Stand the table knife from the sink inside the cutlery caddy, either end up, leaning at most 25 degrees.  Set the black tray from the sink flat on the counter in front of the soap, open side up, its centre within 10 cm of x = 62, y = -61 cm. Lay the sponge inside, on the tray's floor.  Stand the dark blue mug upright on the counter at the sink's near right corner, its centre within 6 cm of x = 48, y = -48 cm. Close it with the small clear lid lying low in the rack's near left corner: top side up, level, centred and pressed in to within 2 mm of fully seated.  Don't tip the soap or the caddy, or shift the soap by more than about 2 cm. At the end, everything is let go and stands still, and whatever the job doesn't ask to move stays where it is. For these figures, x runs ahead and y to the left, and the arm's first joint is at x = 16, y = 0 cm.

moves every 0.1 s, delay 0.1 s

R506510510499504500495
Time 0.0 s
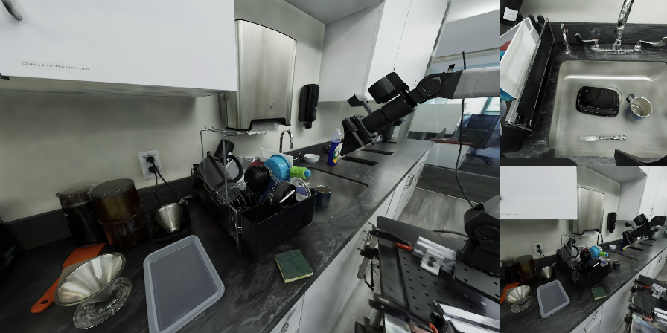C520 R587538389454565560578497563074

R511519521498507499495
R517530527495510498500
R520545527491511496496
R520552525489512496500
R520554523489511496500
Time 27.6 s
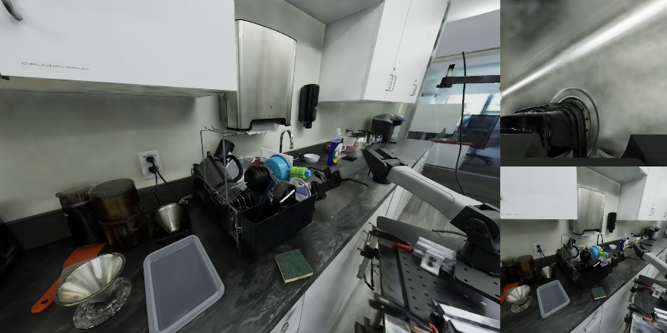C520 R589635459431565532572554544030

R505504497
R509506494496501499500
R508504496
R507504497
R508504497
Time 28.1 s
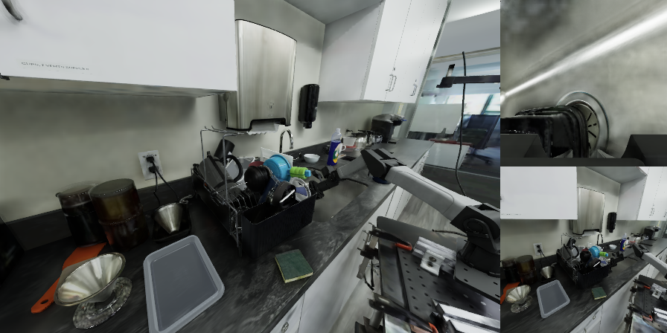C520 R587634459431565533571553545030

R508504497
R507503498
R505503497
R502503497
R500503496
R500503496
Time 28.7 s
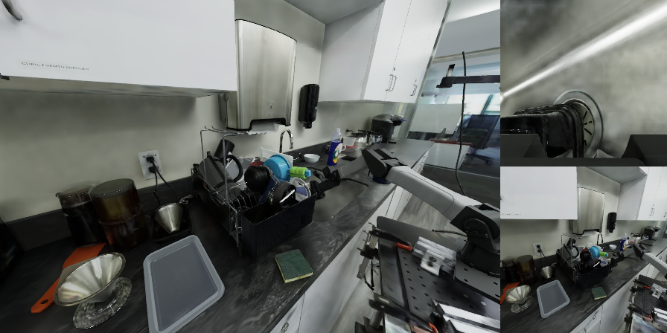C520 R589635460432565533572554544030

R500502497
hold
hold
R499491501499498500500
R499483502499496499500
R499483504500496499500
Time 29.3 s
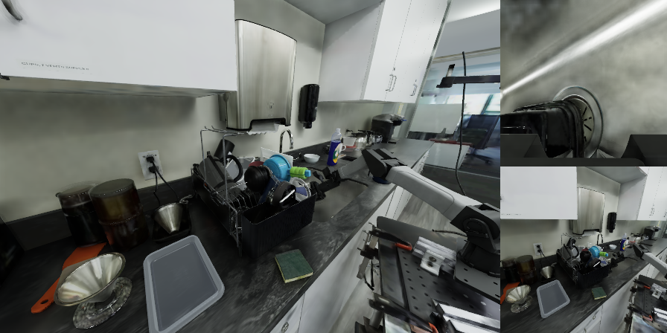C520 R589635458432566531572554543030

R497484511505497501500
R496486513506498502500
R497488511504499502500
R497489511504499502500
R497489511504499502500
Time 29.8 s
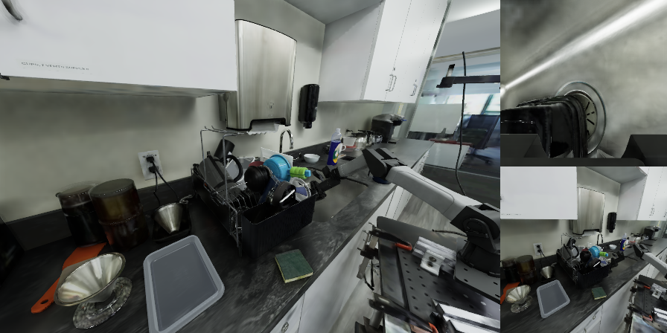C520 R589634457432568527572554543030

R497492507503499501500
R499497503
hold
hold
hold
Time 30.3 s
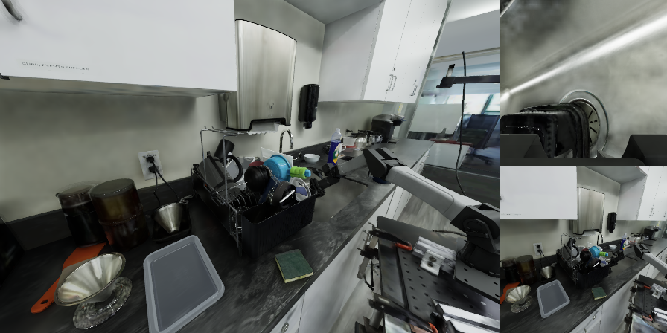C520 R589631460431566529571554546030

hold
hold
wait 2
R490501496
R480503491499498499500
R474504488498497499500
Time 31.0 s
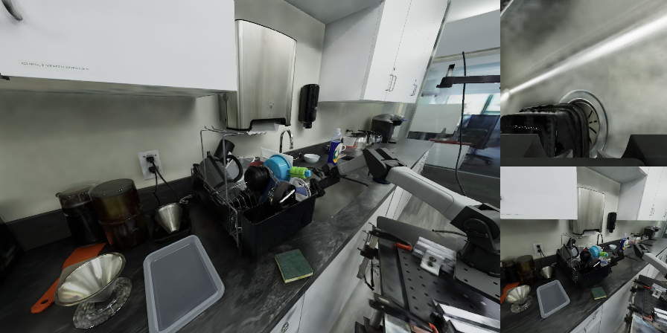C520 R589631460431566529571554546030

R468505484498496499500
R465505483499496499500
R468505484499497499500
R479507487497499499500
R485507484495500498500
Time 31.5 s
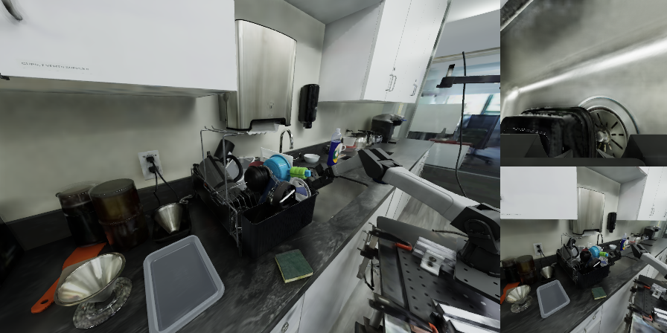C520 R578631457429565527567553552030

R482507480494499497500
R479508478493498497500
R479507479494498497500
R477507477494497497500
R475507475494496498500
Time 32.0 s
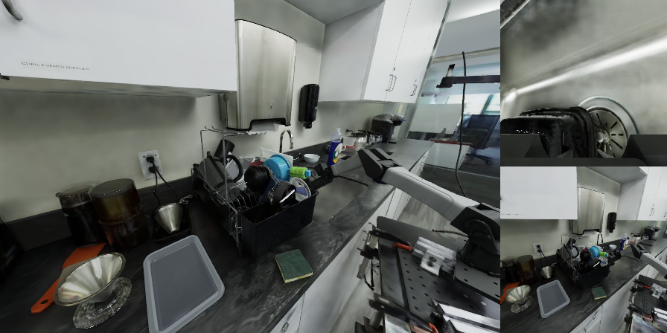C520 R578631458430566527569552550030

R473507473493496498500
R470507472493495498500
R468507470493495498500
R468507470493494498500
R469507469493494499500
